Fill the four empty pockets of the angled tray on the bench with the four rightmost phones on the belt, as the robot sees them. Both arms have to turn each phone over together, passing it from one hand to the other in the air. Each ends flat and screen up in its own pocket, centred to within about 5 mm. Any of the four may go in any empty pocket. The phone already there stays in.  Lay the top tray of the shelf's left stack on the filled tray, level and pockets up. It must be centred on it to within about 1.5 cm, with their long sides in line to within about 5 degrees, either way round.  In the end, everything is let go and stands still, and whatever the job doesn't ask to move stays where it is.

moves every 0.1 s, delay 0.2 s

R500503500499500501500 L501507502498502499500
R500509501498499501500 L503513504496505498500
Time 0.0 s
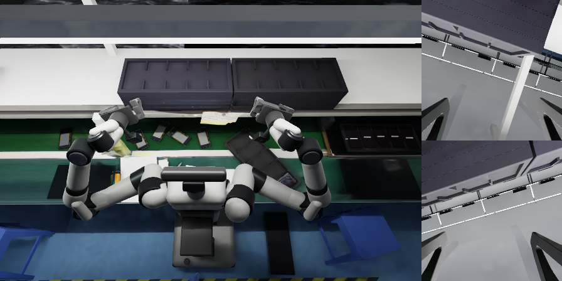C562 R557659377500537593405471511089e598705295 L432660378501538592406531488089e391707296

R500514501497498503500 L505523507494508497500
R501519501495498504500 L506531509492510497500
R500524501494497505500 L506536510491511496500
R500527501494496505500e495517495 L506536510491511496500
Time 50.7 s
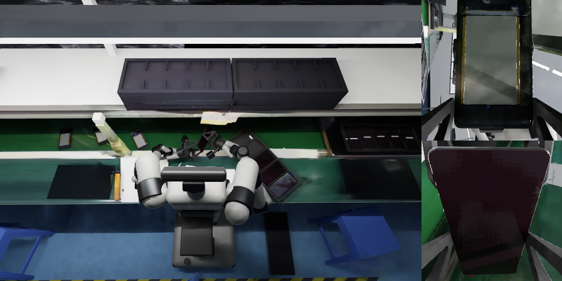C562 R499787409422536552467407515077e562754306 L493787396593467516465408516078e429748331

R502497498 L491505497505504503500
R506497497498501498490 L482506499509506506500
R508496496498501497490 L476507500513508508500
R513499494496502495490 L475507501515509509500e488476524
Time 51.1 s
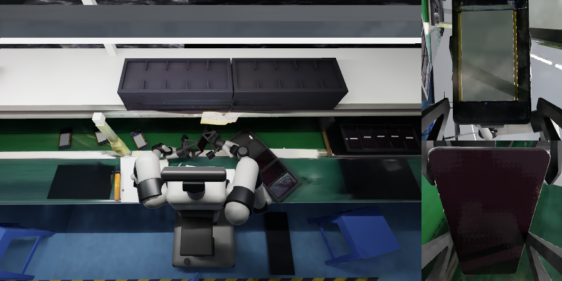C562 R498787409422537551466407516077e562754306 L492788395594468510467406512089e428746334

R516499494495503494490 L476506502516509509500e490477522
R517497493495504493490 L476504503516509510500
R518497492494504492490 L477504504516509510500
R519498491493504491490 L478505503515509510500
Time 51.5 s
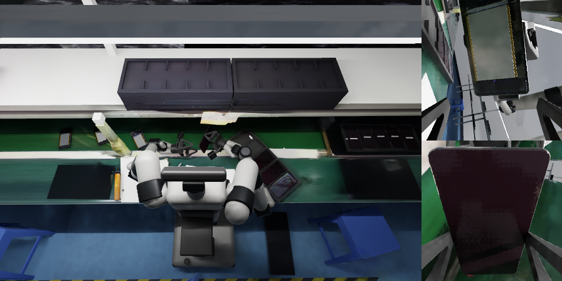C562 R503786407427545551461411521077e564753303 L484791395598479493479402495089e424738341

R519499492493503491490 L479506502515508510500
R519499492493503491490 L478504503516508510500
R519499492493504491490 L477505503516508511500
R518498492494504491490 L479504504516509510500
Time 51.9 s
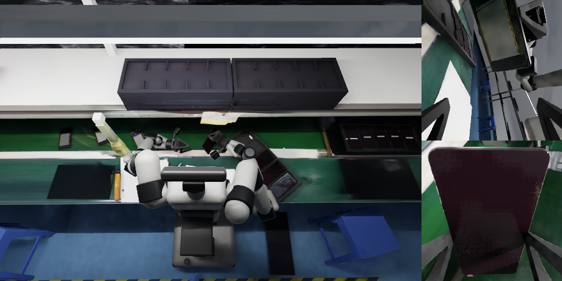C562 R509785405434556551453417530077e568752299 L478793396598494480489403479089e422732345

R517498492493503491490 L479505504516509510500
R517499492493503491490 L478506504516509510500
R518498493494503491490 L478505504516510510500
R518499492493504492490 L478505505515510510500e494483507
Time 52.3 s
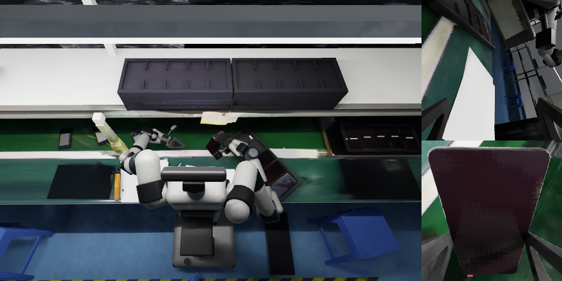C562 R517785402446569548445428542077e572750296 L469794398594514468498411455089e418727346

R518499492493504491490e502498495 L479505506515510510500e495482508
R517499492493503491490e501499496 L477504508515510510500
R517498493493503492490 L474505508515511510500
R517498494494504492490 L475505507514512509500
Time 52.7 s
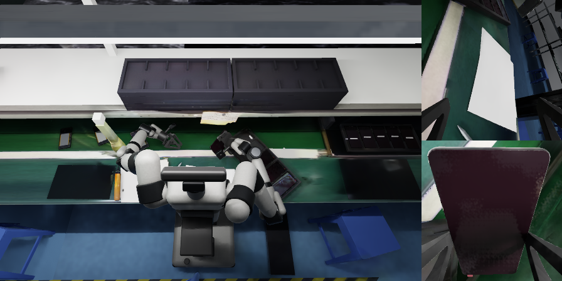C562 R524785399458579543439439551077e574748295 L462796400585533459500422437089e416722348

R518499494494504491490 L477505507513513508500
R518501493493503491490 L477504508513513508500e503487510
R520501494493503491490 L478503508513514508500e504486511
R521501494493503491490 L479503509513515508500
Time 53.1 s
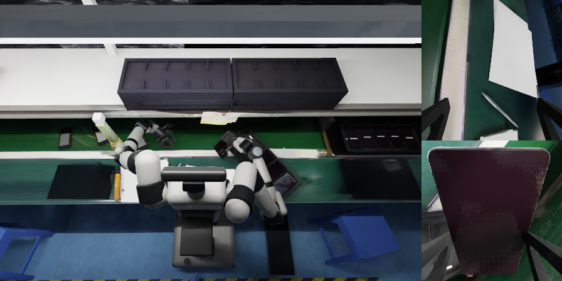C562 R530785397469587538437451560077e575747294 L452798402572552454497437423089e415719350

R521499496494503491490 L480504509513514507500
R521500497494503491490e506496504 L479507507512514507500
R521500498494503491490 L477508506512514508500
R521502499495503492490 L478509505511514508500
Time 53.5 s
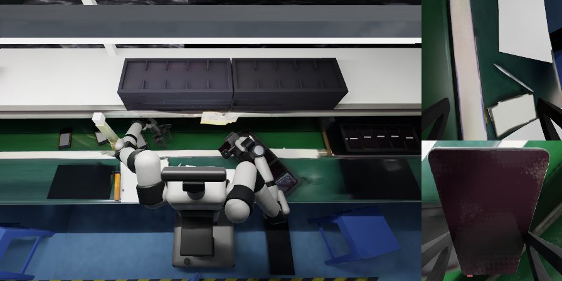C562 R538786395481594530435465568077e577745295 L443800405555568451486450414089e417715353

R522504499495503492490 L478508506511514508500e505491508
R523507499494503492490e516486508 L476510506511514508500e506491508
R523507499495503492490e518483509 L476511505511515509500
R522507500496502493490 L479511505511515508500
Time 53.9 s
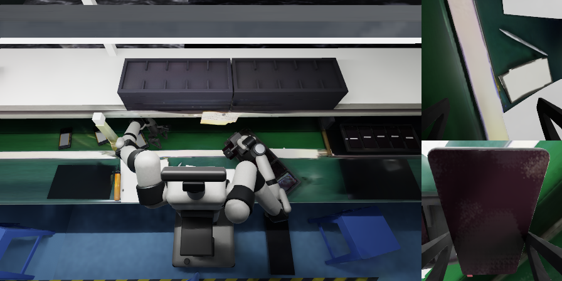C562 R545788394491597524436476573077e579744297 L434804407537580454473461412089e418714355

R518509499495502494490 L478512503511515508500
R518510500495502494490 L477512503511515508500
R518507500496501494490e514484510 L476511503511515508500
R517506500497501494490e516482510 L476510502511514508500
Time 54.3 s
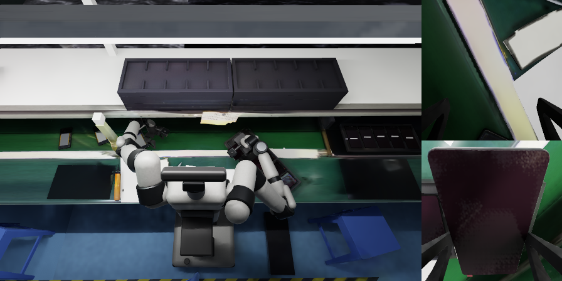C562 R553791394499598518437486576077e584740300 L425808410517591462458472414089e418712355

R515505501498501495490 L476510503512514508500
R511504502498501497490 L477508505513514508500
R511505502498501497490e509488508 L477507505513513507500
R511504503499501497490e510486509 L478506506513512507500
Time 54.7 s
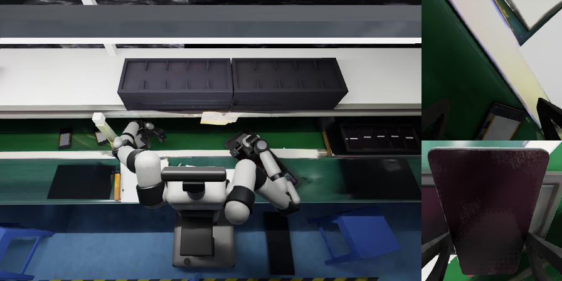C562 R558794394506599513438493578077e588735302 L417812413500597477444481419089e415712353

R510503503499500497490 L476506506513512507500
R508503503 L478505507514511507500
R506504502 L479505508514511507500
R506503503e506490506 L478505507514512506500
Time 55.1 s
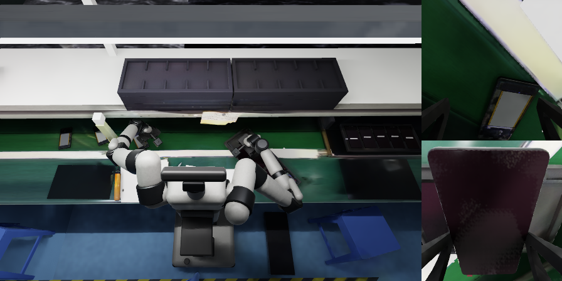C562 R561796394509599510439497579077e590732305 L410814418488599498431490428089e410710349

R504503504e507489507 L477506506514512506500
R505502504 L477507503513510506500
R505501504 L478509501512509506500
R503502502 L482509498508507504500
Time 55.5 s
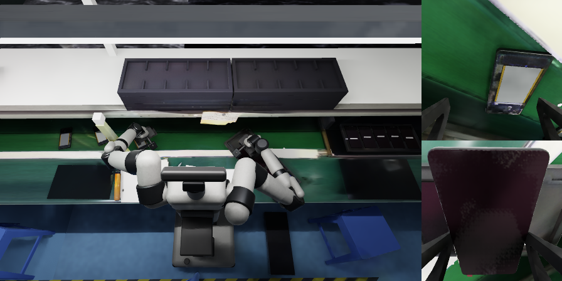C562 R562799395509599510439497579077e591731306 L403815422482596519421497438089e407710346

R503503502 L484509495505505503500
R503502503e504493505 L487508496504504502500
R502502504e504493506 L486508495503502502500
R504501504 L488507494501501501500
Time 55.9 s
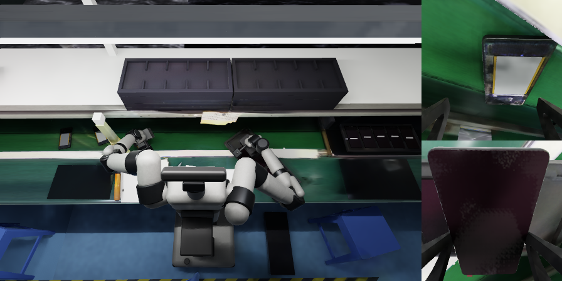C562 R563800395509599510439498579077e591730307 L397817424479591535415501448089e405712343

R506501504 L490506495501501501500
R504501503 L492506497e499507496
R503501502 L492506497
R502501503 L493507495500501500500
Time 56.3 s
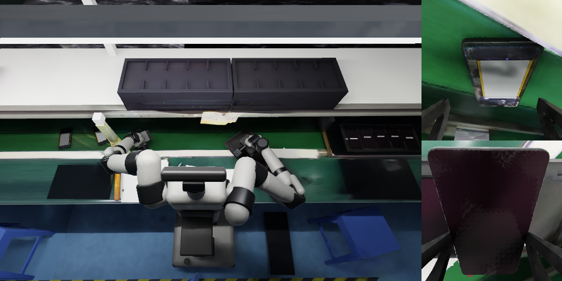C562 R564801396509599510439498579077e592729308 L393820423478590538413500450089e405713342

R502501503 L497507494
R501500502 L498506494
L500503497
L501501498
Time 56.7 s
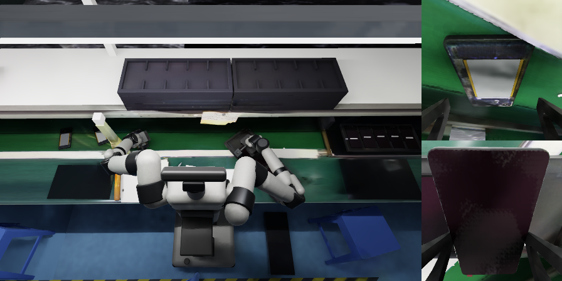C562 R565802396510599510440498580077e592729309 L390821422477589539413500450089e405715341

L500502498
R500498501 L500501498
hold
hold
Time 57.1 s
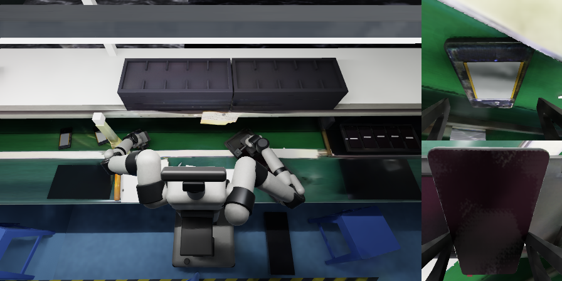C562 R565802396510599510440498580077e592729309 L390821422478589539413500450089e405715341

hold
R504509504 L501505499
R508517508 L503509498499499499500
R509522510 L504512497
R507521510 L506511497
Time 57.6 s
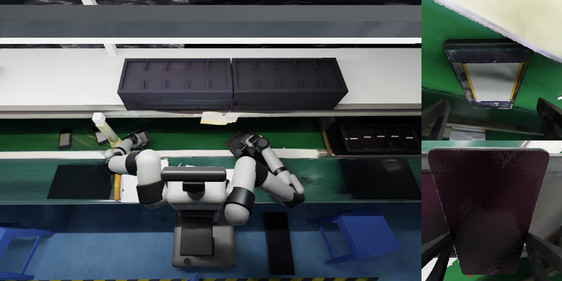C562 R566804398510599511439498579077e591730310 L390822422478589539413500450089e406716341

R505517511 L504509499499499500500
R505515509 L502508500
R503511508 L501506501
R502510506 L501507500
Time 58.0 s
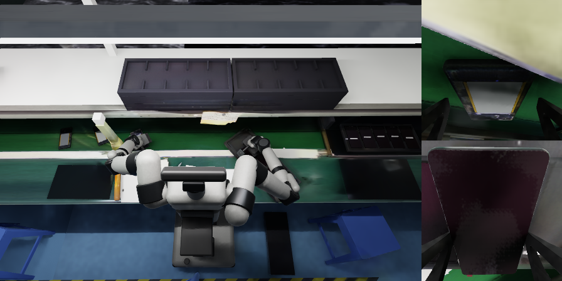C562 R570813401510599510439498579077e588733313 L391826421478590537414500449089e408718342

R501507505 L501506500
R500506504 L502506501
R500505503 L502505501
R501505503 L502504500
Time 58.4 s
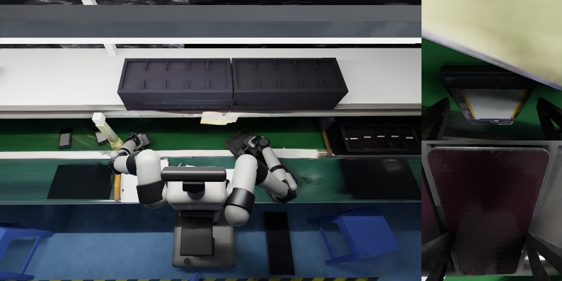C562 R572816402510599510439498579077e586734315 L391828421477590537414499449089e410720343

R500503502 L502503500500500499475
R500502502 L501502500500500499475
R499501502 L500501500500500500486
R499502501 L500501500500500500488
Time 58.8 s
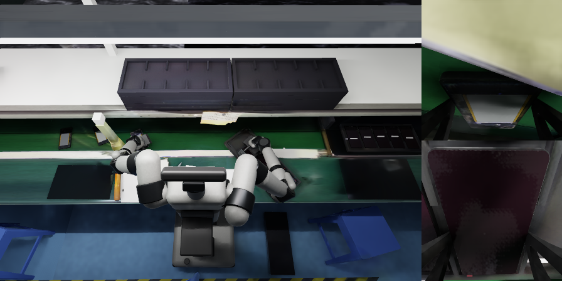C562 R573818403510599510439498579077e585735316 L392829421478590537414500449078e411721344

R499501501500500500514 L500496500500500500488
R499500501500500500509 L501492501500500500488
R499499501500500500507 L504482502500500499490
L504475501499500498490
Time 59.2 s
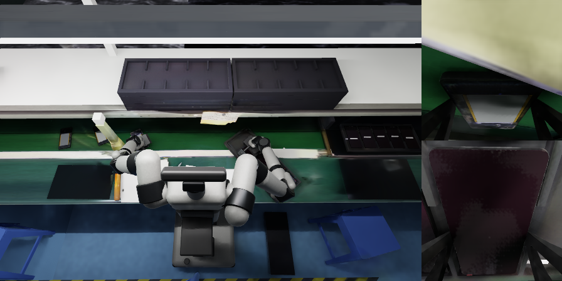C562 R573818404510599511439498579082e585735317 L392829421479590537414501449077e411720344

R498498498 L508469499499500493490
R498496498 L511467498499499490490
R500496499 L509471498499499491490e482482487
R501491497500500502500 L515475496499500490490e485486487
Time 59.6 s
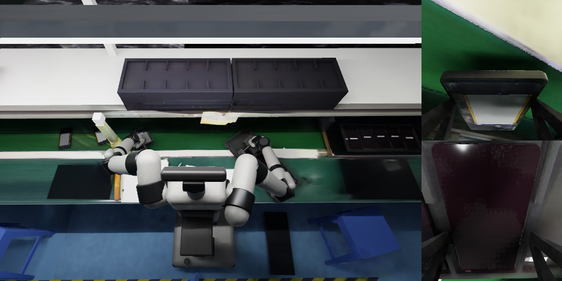C562 R572818404510599511439497579086e585735317 L398821421488592536414508450077e405714341

R501486496500500504500 L522478492499500487490
R499482496501500509500 L526483488498500486490
R497480495502500512500 L528486488499500487490
R495483494503499514505 L530486490500500489490
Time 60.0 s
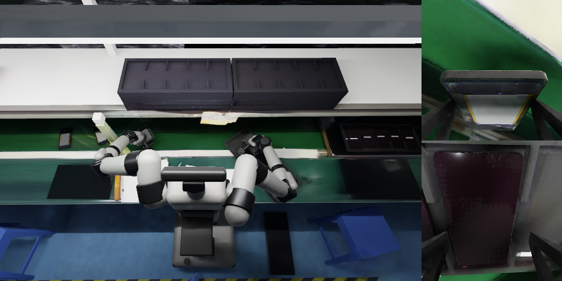C562 R570813404504599512439493579086e587733315 L407811418503594534417521449077e399708336

R494487494503498515505e506497489 L531487490499501489490
R494490494503499515500e503499490 L530488490499500489490
R493490494503500515500 L529488490500500489490
R492492492502500515500 L531487490500500490490e494498489
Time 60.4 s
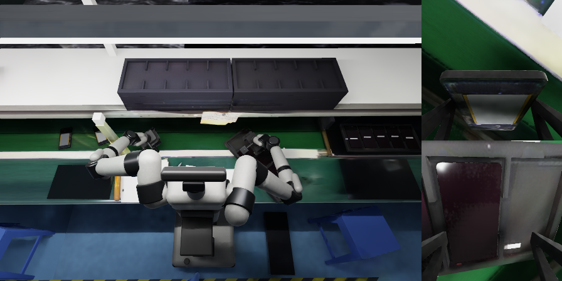C562 R567806404484597518440476576089e590730312 L420807413519593531421534449077e396705333

R493491492502500515500 L531489489500500490490e494501490
R491490493503499515500 L529491489499499490490
R490491492503499515500 L527492488499499491490
R488491492502500515500 L531489490500499491490
